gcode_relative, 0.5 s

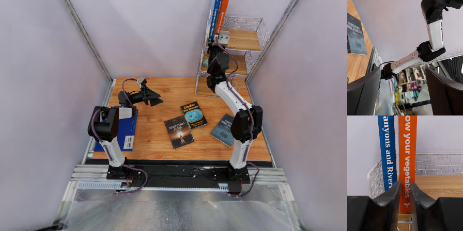R 585 -192 468, 86 -13 49, -14 -99 0, 12. L 366 107 247, 21 -97 14, -22 9 97, 61. Camera -114 11 864, 51 2 -86, 2 -100 -1

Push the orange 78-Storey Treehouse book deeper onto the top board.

T1 G91 G1 X11.1 Y-1.1 Z-0.3 A0.0 B0.0 C0.0 S11.7
T2 G91 G1 X0.0 Y0.0 Z0.0 A0.0 B0.0 C0.0 S60.5
